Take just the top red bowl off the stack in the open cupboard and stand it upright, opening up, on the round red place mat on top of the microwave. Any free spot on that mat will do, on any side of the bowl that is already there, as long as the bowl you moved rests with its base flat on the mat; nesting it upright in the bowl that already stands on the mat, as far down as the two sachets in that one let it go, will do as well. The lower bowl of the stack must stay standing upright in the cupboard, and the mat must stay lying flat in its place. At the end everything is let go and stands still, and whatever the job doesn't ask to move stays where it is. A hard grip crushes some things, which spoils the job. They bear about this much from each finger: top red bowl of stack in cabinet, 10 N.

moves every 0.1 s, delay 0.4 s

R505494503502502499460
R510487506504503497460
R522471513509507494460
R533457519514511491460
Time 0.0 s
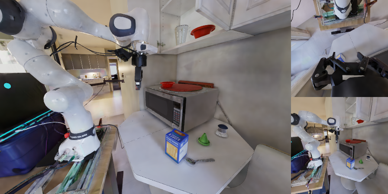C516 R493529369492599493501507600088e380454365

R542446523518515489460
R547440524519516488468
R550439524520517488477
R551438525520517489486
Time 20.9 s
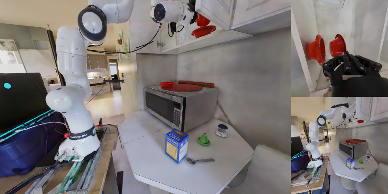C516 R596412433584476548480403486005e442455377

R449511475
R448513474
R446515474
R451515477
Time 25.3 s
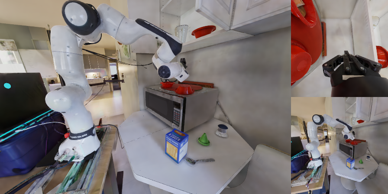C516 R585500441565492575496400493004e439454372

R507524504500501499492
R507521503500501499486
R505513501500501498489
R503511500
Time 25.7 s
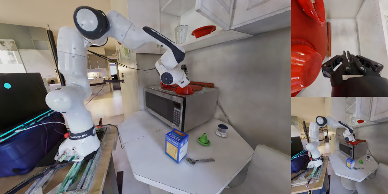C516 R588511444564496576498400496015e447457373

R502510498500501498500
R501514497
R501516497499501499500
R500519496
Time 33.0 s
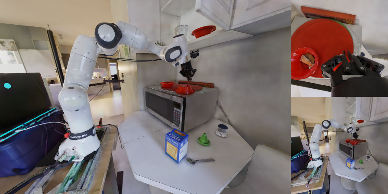C516 R596526445543584533562499422011e454465389

hold
hold
hold
hold
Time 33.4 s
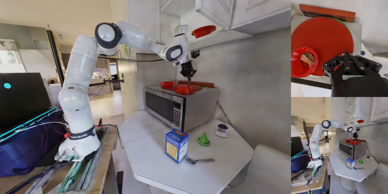C516 R596526444541585532561500421004e454465389

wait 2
R500503500500500499540
R499506500500500499540
R499513500500500499540
R499520500500500499530
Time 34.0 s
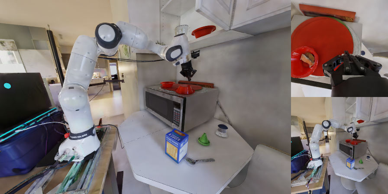C516 R596527444541586532561500421004e454465390

R499525499501500499522
R499528499501500499513
R495525498
R492520497502499498500
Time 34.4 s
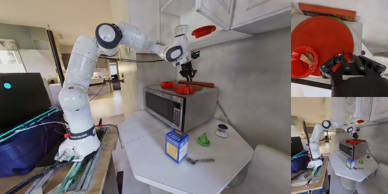C516 R596527444541586532561500421024e455465390

R486514494503498498500
R482509492503498498500e483487495
R476505489503498498500e478483492
R472501486503498498500
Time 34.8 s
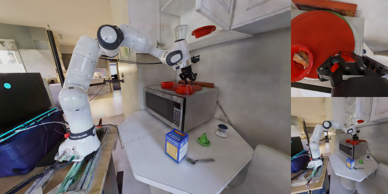C516 R596535443540587530560500420047e456467391

R469499485503498498500
R468499483503498498500
R467500482503498498500
R467501482502499498500
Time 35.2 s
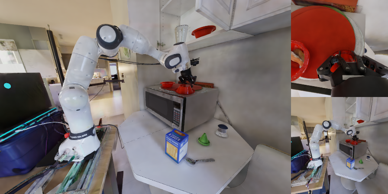C516 R594540441540587530560499420047e455466391

R467501483502499498500
R467501484502498498500
R468500484502498498500
R470500485502498498500
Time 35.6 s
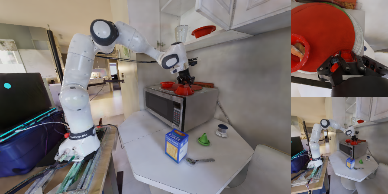C516 R589540437540586530561499420047e450462388

R474499488
R477499490
R479499492
R481499492
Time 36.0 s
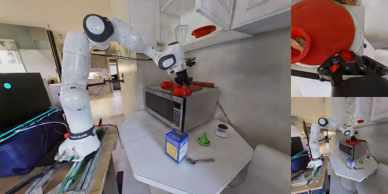C516 R583541433540586530560500420047e446459385

R482499492
R482499492
R483499493
R485498494500498498500
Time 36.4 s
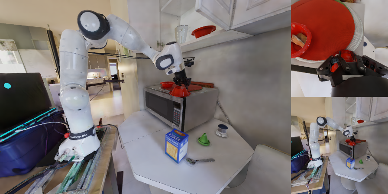C516 R579542430540586531560501420047e442456382

R487498496500498498500
R489497497500498497500
R490498498500498498500
R491498498500498498500
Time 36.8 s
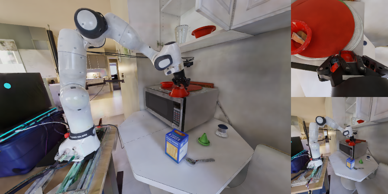C516 R577542428540586531560501420047e441455381

R491498498
R492498498
R494498498
R496499499
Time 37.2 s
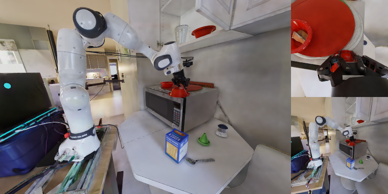C516 R576542428540586531561501420047e440455380

hold
hold
R502501501
R502501501
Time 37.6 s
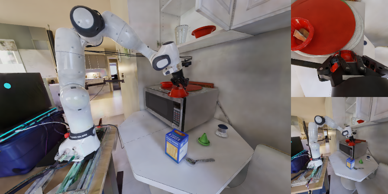C516 R574541427541586532562500421047e438454379

R502501501
R502501501
R503500500
R503500500
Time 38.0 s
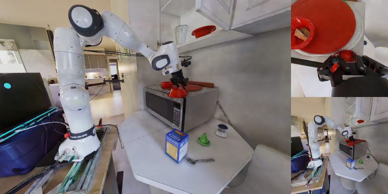C516 R573541427541585532562500421047e437454378

R503500500
R503500500
R504500502
R505499503
R509498505
R512497508
R514493510501500500500
R514490511
R511479510503500500500
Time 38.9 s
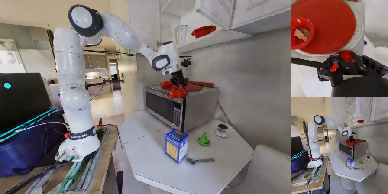C516 R573541427541585532562500421047e437454378

R508470508504500500500
R502465504507501501500
R496463500510503502500
R486470493515506504500
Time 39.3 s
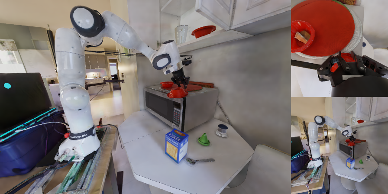C516 R575539428542585532562499422047e438454379

R479476488519509506500
R472485483523511508500
R466490480524512508500
R464492479525512507500
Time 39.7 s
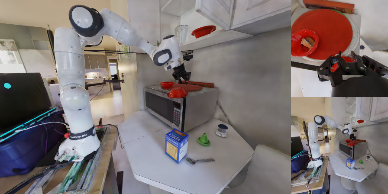C516 R578530430545582536561501421047e437454378

R463491479525513506500
R464490480525513505500
R464489480525513505500
R465490480525513505500
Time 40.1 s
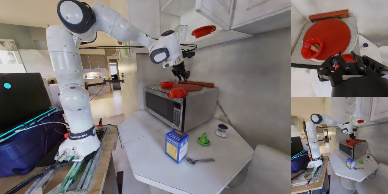C516 R573525425546575547551521417047e431451372

R466491480525513505500
R467495481525512506500
R468499482525512506500
R469502483525511506500
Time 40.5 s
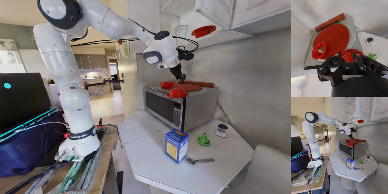C516 R566523419549565557537544418047e423449365

R470504484526510506500
R471504485526510506500
R472502487527509506500
R472501487527509506500
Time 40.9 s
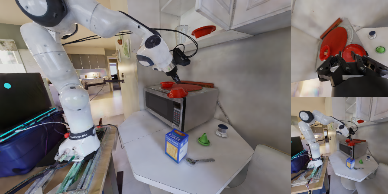C516 R559523414554555564525562425047e417449359

R473499487528509505500
R474499487528509505500
R475499486528509504500
R478506488526510502500
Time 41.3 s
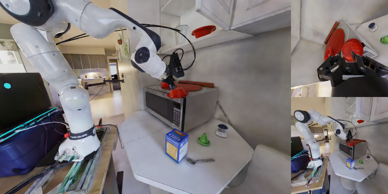C516 R552527408559544568511579440047e412449353

R482511490525510501500e492502493
R488508493518507499500e496501498
R494509494514506498500
R500508494511506497500
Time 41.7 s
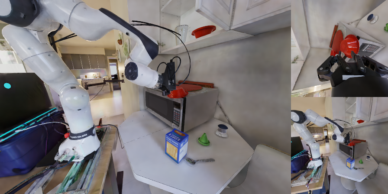C516 R546531403563532571498592461047e407451347

R503509494510506497500
R504511494508506497500
R505510494507505497500
R505506495506504497500
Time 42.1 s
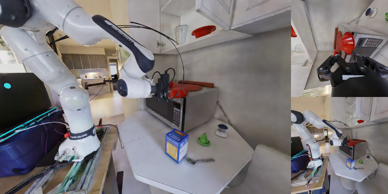C516 R540536401568520570493598479047e405451345

R506504495505504497500
R506504495505504497500
R506504495505504497500
R505504495505503497500
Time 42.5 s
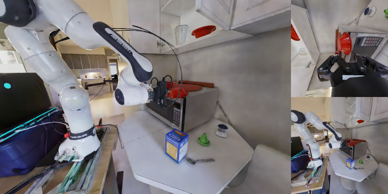C516 R539541401572514568492599488047e408451346

R505501496503503497500
R506499497502502497500
R506496497502502497500
R506494498502501497500
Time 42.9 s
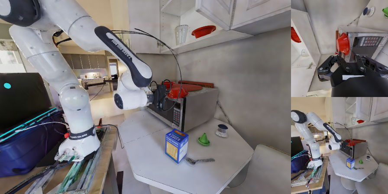C516 R539544400574511567492599493047e411450348

R506494497502502497500
R506494497501502497500
R505496497
R504498498
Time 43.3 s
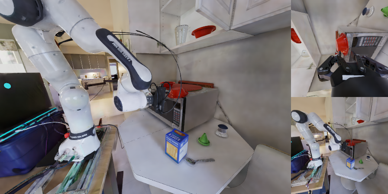C516 R539545400574510566492599494047e412450349

R503499499
R502499499
R502499500
R502499500
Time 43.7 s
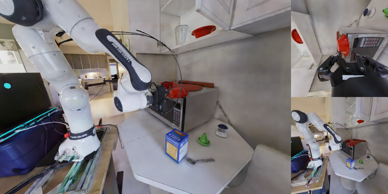C516 R539544400575508566494600495047e413450349

hold
hold
hold
hold
hold
